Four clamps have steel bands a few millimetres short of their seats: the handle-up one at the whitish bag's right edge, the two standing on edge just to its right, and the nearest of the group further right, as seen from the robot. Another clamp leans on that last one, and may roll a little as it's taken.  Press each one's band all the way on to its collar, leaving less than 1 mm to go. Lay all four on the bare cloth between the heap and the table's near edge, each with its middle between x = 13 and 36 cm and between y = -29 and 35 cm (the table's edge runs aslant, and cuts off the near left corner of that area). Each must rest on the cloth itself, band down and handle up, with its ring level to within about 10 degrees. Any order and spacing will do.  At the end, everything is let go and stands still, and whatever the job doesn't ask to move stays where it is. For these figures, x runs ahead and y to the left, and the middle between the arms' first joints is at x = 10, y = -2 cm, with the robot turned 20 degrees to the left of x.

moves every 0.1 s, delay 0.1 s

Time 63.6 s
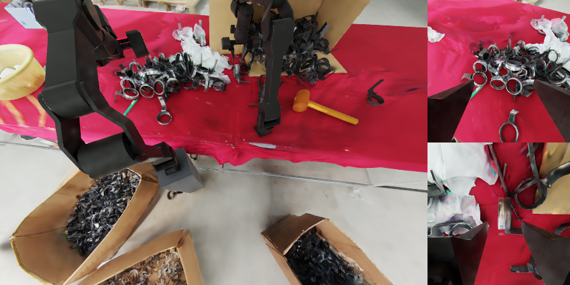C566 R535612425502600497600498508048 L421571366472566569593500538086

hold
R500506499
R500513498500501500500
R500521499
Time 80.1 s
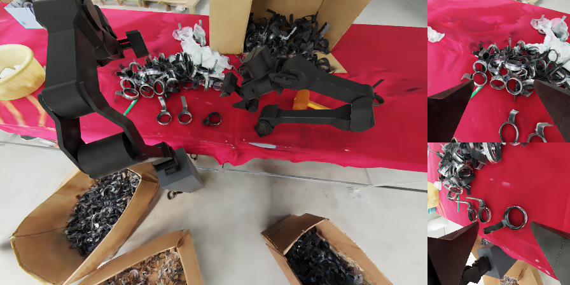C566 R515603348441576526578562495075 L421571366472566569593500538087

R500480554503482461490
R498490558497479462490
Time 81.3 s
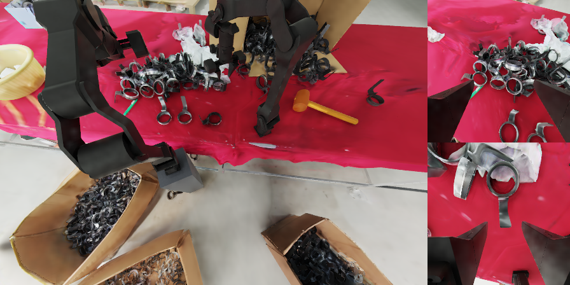C566 R514611388502600498592499539049 L421571366472566569593500538087

hold
R501504499
R501510499500498500500
R501519499
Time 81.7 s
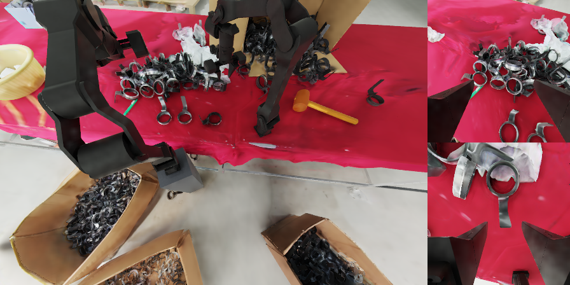C566 R514612388502600498592499539049 L421571366472566569593500538087

R500525499
R500527499
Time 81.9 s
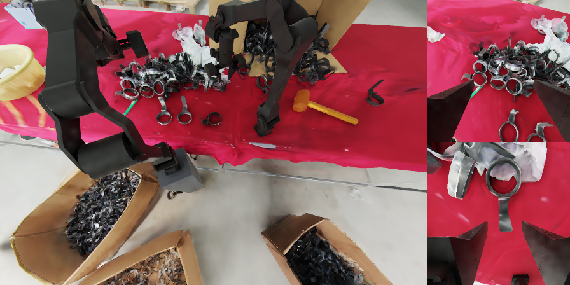C566 R515616388502600498591499541049 L421571366472566569593500538087

R500525500
R500518500500500500487
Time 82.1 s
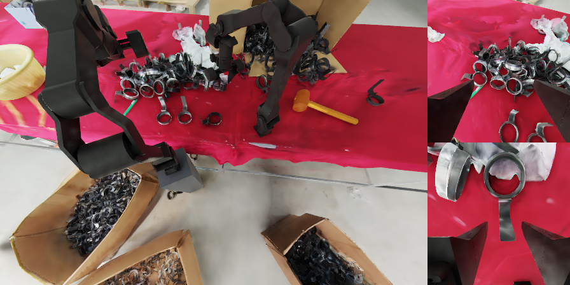C566 R515622388502600498591499541049 L421571366472566569593500538087

R500513500500500500487
R500506500500500500460
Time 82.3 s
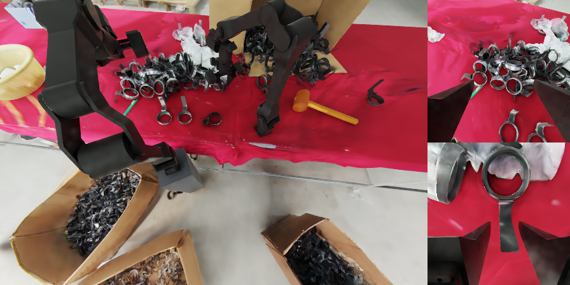C566 R515625388502600498591499541035 L421571366472566569593500538087

R500502500500500500470
R500500500500500500477
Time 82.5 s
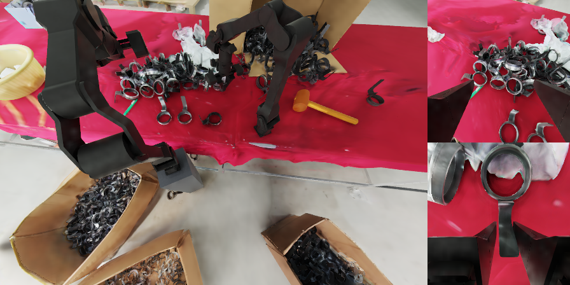C566 R515626388502600498591499541017 L421571366472566569593500538087

R500500500500500500484
R500500500500500500484
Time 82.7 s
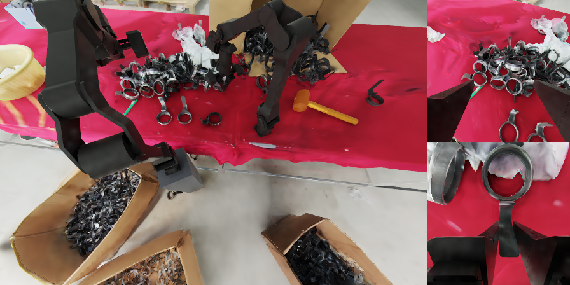C566 R515626388502600498591499541017 L421571366472566569593500538087

R500500500500500500484
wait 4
R501491497
R503482494
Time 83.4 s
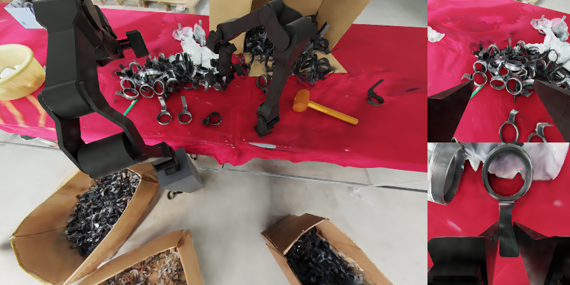C566 R515625388502600499591499541017 L421571366472566569593500538087

R507477478
R512479462
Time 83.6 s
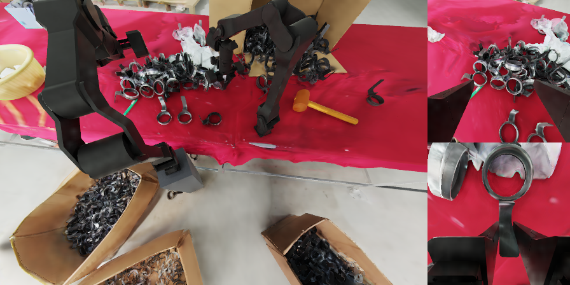C566 R516622385502600499591499541017 L421571366472566569593500538087

R517488447
R520496439
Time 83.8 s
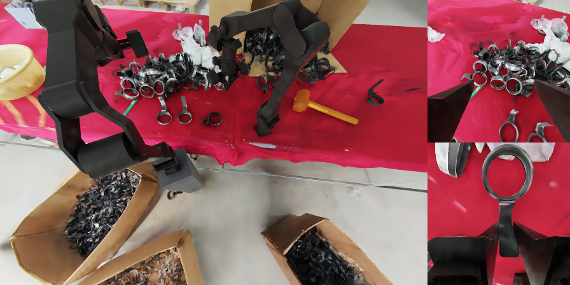C566 R518618377502600499591499541017 L421571366472566569593500538087

R521507439
R519514443
